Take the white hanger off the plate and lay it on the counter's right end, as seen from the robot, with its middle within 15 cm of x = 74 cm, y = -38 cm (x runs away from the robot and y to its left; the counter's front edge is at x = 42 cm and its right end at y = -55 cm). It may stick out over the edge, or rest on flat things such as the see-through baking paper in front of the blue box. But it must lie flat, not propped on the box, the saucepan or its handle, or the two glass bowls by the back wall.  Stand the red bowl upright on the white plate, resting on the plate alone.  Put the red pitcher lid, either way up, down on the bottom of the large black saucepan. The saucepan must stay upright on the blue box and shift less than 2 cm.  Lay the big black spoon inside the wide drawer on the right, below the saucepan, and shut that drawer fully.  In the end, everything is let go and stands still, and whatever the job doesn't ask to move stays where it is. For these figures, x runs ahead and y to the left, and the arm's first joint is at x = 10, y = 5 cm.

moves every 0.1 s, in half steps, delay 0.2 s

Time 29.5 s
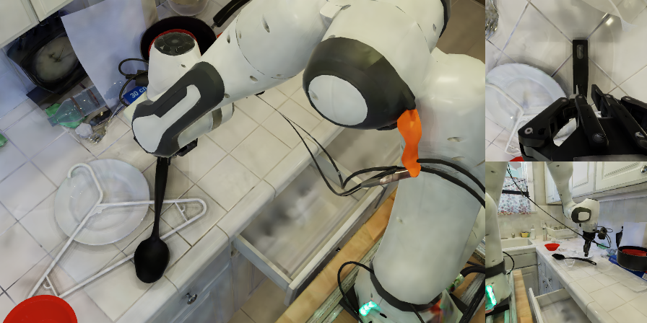C561 R457754392482598491598518497019e539612350

R508500499
R506500499
R506500497
R504500496
R502500496
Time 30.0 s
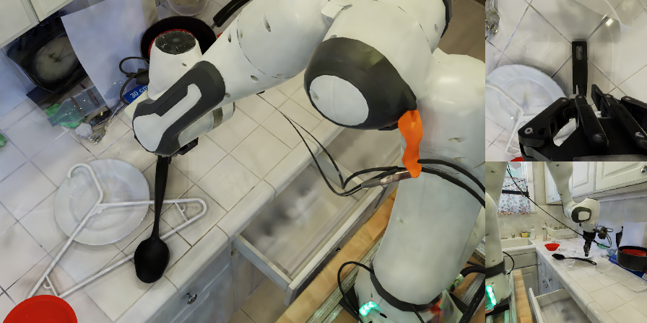C561 R457753393482598491598518496019e539612349

hold
hold
hold
hold
R500500502500500500534
R500500502500500500534
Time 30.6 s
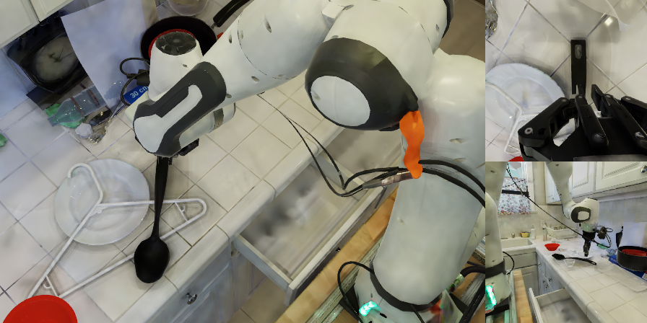C561 R458753392482598491598518497019e539611349

R494520503500502500531
R487540505500502500522
R481562504502502500514
R473580505502502502505
R471582505
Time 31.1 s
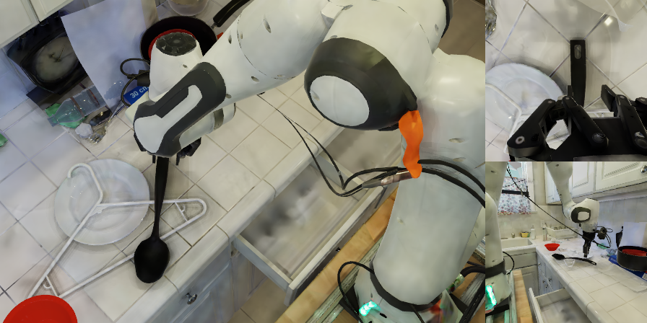C561 R458755392482598492598517496053e538613350

R469576505
R469552505
R469534507
R471518505
R473512505
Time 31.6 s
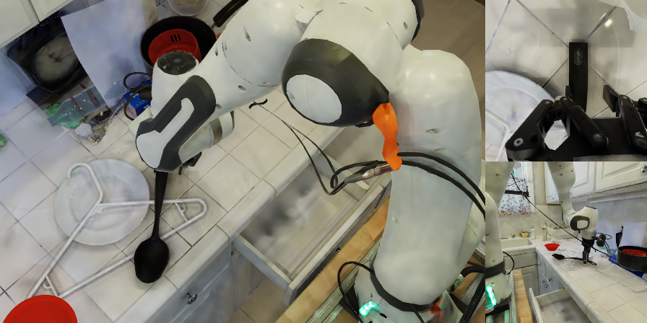C561 R457765392483598492599517496053e533617354

R475512503
R477512504
R482514502
R488512503
R494508503
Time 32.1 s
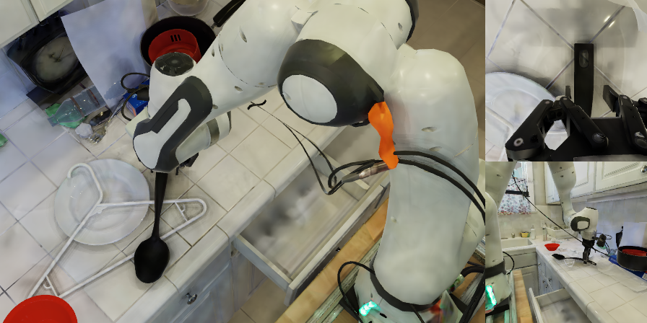C561 R455766392482598492598518496053e532618355

R498504504
R502498504
R502496502
R502496500
R502496498
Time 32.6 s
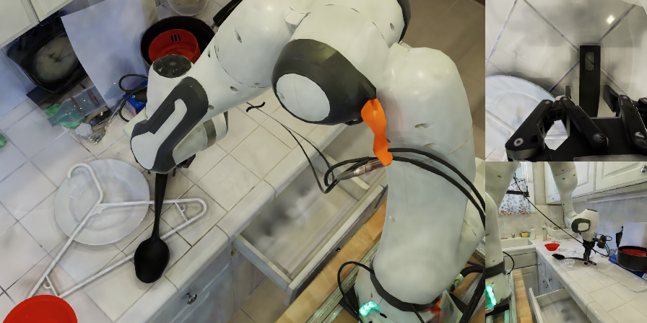C561 R454767393481598492598519496053e531620356

R502496496
R502496496
R504496498
R504496498
R504496498
R504496498500500498460
R504496498500500498460
R504496498500500498460
R504496498500500498460
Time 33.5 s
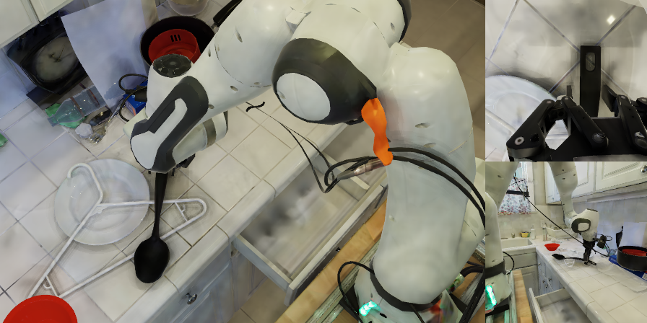C561 R453767393481598492598519496040e531620356

R504496498500500498469
R504496498500500498472
R506476497500500498472
R506456497500500498472
R518428502
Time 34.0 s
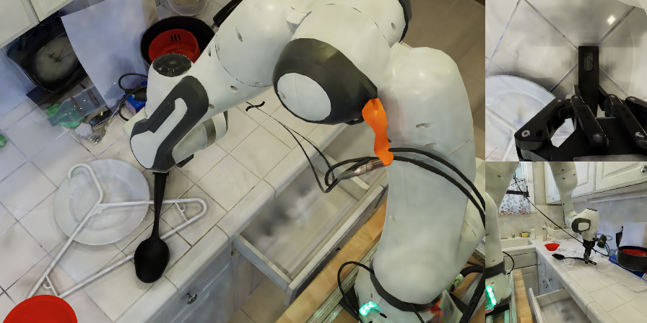C561 R453767393481598492598519496028e532618355

R530406505
R541408508
R551418508
R544448505
R532476501
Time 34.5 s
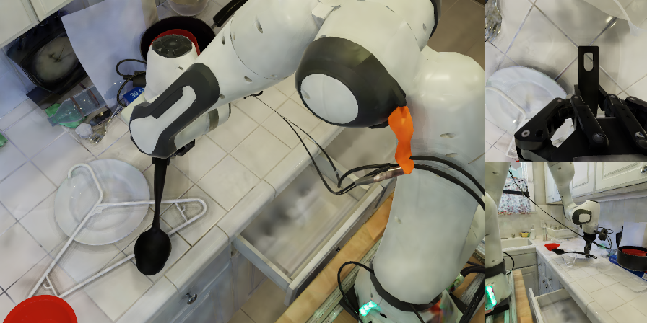C561 R456753394481598492598519497028e538613351

R518494500
R510504501
R506506503
R504504504
R501504506
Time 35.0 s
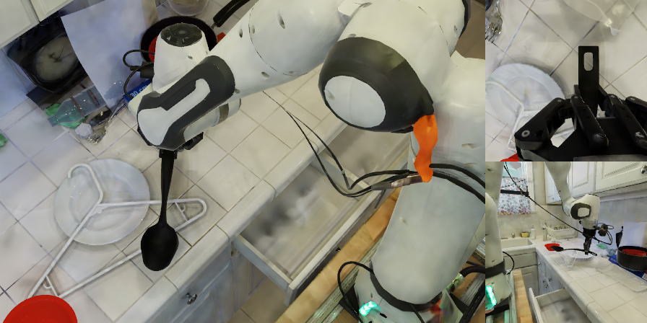C561 R460749393481598492598518496028e543609347

R501502506
R500502504
hold
hold
R496502500
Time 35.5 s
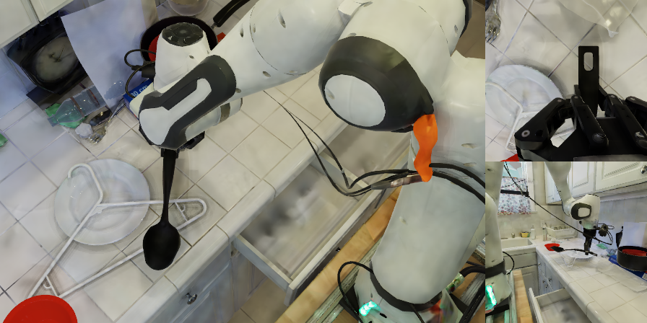C561 R460749394482598492598518496028e543609347

R496502500
R496502500
R496502500
R496502500
R496502500
R517496506
R537490514
R580480527504500500490
R617466537506498501490
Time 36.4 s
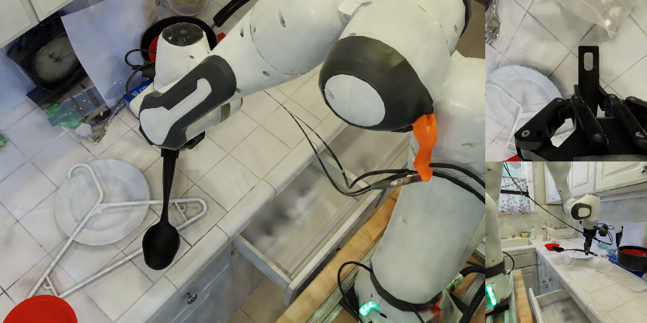C561 R461749395482598492598518495028e545608347

R650452544508498501490
R670442547510500501490
R678438543512504501490
R681438538512506501490
R681442534512508499490
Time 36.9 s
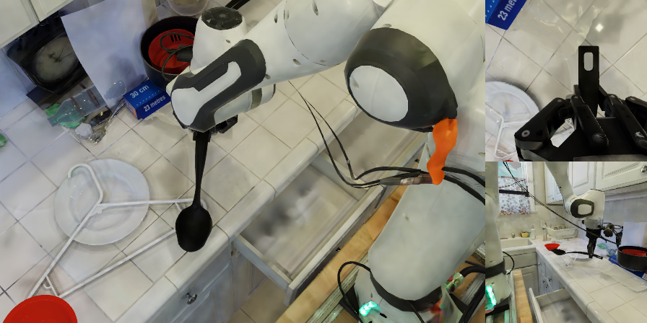C561 R484745406483599497598517493028e554604343

R679444533512510499490
R677448533512514497490
R675450535512518497490
R675454535512522497490
R673456535512526497490
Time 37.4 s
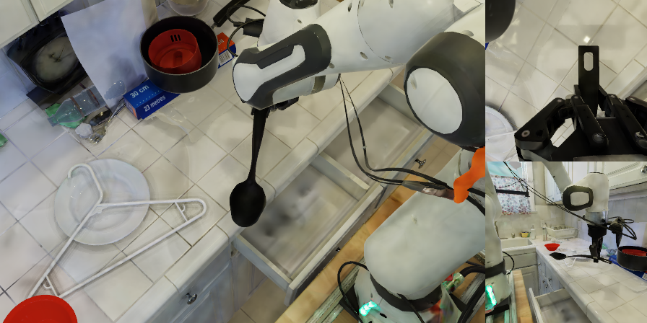C561 R516737416486599506597515483028e568600333

R671460535512532497490
R669462536514536498490
R667468538514538498490
R664474542516540498490
R662488546517542496490
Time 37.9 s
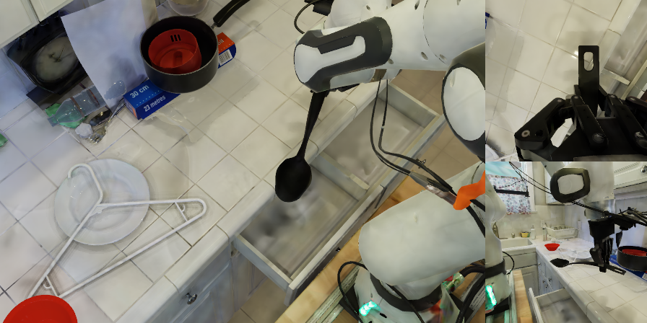C561 R549731426492598516592513464028e576599325

R662500548517542496490
R660520547517540496490
R659540551515538494490
R655562553513534493490
R653578559511532491490
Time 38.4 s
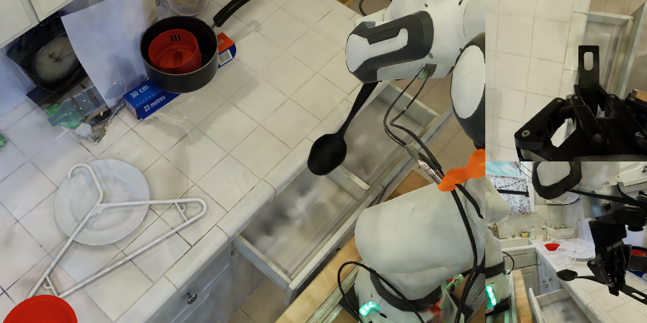C561 R580731435500596526581515443028e578600328

R646594562509530491490
R642606564509528491490
R628612560507522491490
R617614555505516490490
R593604548505510492490
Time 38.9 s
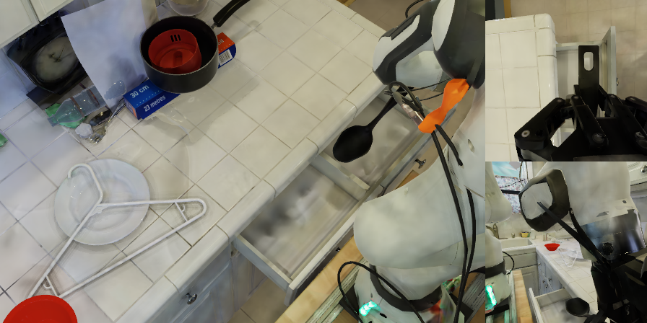C561 R606745442510595531567517428028e579604348

R578590543505508492490
R561568535505506494490
R549550531505504494490
R531528526
R520512520
